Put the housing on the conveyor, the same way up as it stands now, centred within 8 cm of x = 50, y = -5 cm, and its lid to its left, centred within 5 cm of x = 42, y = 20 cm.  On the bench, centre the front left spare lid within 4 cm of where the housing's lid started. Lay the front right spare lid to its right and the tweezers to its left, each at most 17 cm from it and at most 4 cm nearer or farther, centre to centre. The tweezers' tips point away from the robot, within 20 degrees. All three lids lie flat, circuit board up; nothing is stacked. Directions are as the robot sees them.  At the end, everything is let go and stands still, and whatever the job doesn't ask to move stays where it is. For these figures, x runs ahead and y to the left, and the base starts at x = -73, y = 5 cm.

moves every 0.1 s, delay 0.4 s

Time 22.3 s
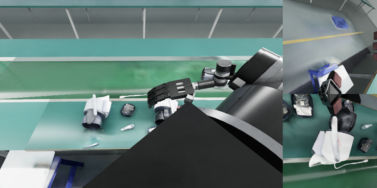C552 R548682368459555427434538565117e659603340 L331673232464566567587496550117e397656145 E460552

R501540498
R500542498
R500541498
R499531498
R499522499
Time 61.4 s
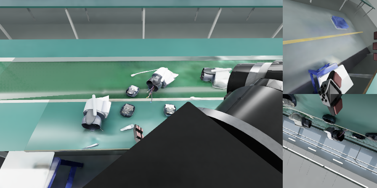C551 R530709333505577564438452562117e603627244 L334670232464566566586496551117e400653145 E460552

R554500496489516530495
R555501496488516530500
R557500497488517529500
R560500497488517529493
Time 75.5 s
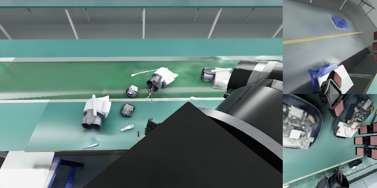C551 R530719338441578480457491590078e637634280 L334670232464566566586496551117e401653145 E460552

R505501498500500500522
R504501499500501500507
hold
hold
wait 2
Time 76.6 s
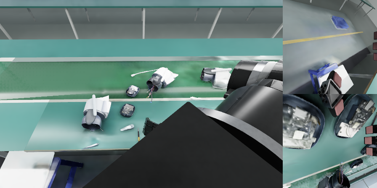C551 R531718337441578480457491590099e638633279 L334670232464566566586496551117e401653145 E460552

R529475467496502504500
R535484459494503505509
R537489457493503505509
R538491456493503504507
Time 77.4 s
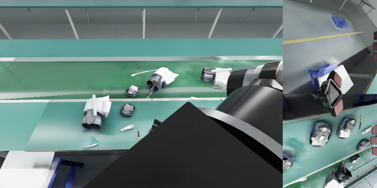C552 R547699316434571477462495592110e650612262 L334672231464566566586496550117e400654144 E460552

R514497484497502501500
R507499493
R502500498
hold
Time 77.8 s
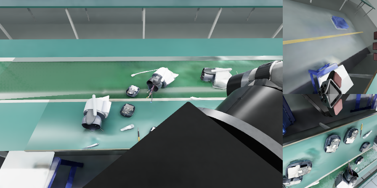C552 R560695300429565474466500594116e653600254 L334672231464566566586496550117e400654144 E460552

hold
hold
hold
hold
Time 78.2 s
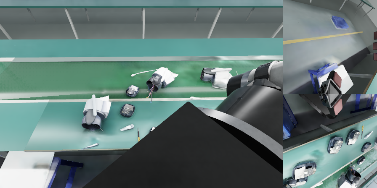C551 R563694300428564473467502594116e653597255 L334670232464566566586496551117e401653145 E460552

hold
hold
hold
hold
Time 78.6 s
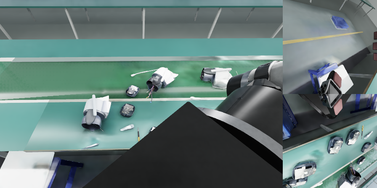C551 R563694300428564473467502594116e653597255 L334670232464566566586496551117e401653145 E460552

hold
hold
hold
hold
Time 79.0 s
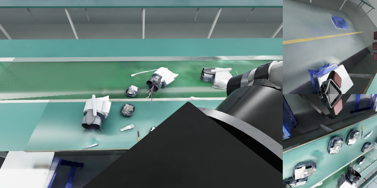C551 R563694300428564473467502594116e653597255 L334670232464566566586496551117e401653145 E460552

done
